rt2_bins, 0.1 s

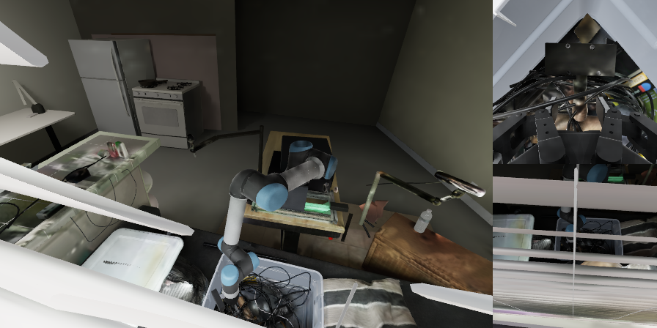R 584 -234 -227, 0 0 -100, -71 -70 0, 48. Camera 1152 -27 990, -82 -20 -53, -23 97 0

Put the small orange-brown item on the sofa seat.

0 128 128 121 128 129 128 113
